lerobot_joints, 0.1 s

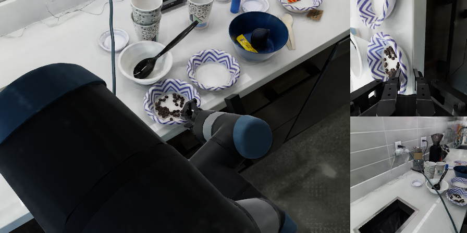R joints -210 -87 148 -160 -47 15, 447 93 33, 44 53 -73, -47 -55 -69, 21. Camera -24 -12 811, 52 15 -84, 28 -96 0
{"j1.pos": -209.6, "j2.pos": -87.1, "j3.pos": 147.8, "j4.pos": -160.3, "j5.pos": -47.1, "j6.pos": 14.7, "grip.pos": 24}

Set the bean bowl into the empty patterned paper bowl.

{"j1.pos": -212.1, "j2.pos": -89.6, "j3.pos": 148.7, "j4.pos": -156.6, "j5.pos": -46.6, "j6.pos": 11.4, "grip.pos": 24}
